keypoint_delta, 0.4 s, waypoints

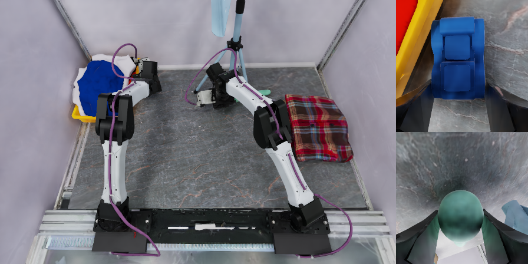R 119 828 642, 4 93 36, -22 -34 92, 50. L -269 832 714, -33 65 68, 93 8 37, 59. Camera 854, -3 87 49, 100 3 0

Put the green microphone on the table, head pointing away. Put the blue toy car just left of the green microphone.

R432474464483483551500509473 L500500499461499484536505513
